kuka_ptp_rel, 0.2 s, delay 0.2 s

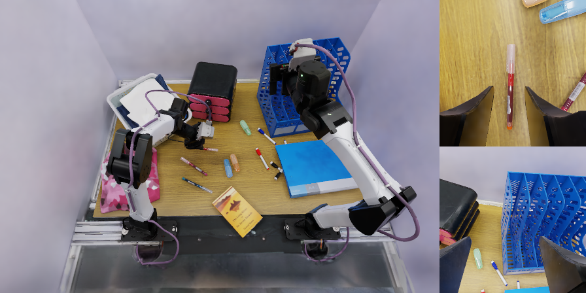R joints 28 77 88 -22 24 -4, 393 -173 414, 98 7 -18, 9 -99 14, 84. L joints -16 108 71 -37 44 76, 348 110 68, 1 -72 -70, -99 10 -12, 39. Camera -170 42 962, 49 0 -87, -1 -100 0

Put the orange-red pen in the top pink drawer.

L: PTP_REL {A1 -0.67, A2 1.58, A3 -0.64, A4 3.29, A5 -0.06, A6 -0.26}
L: GRIP(38.3)
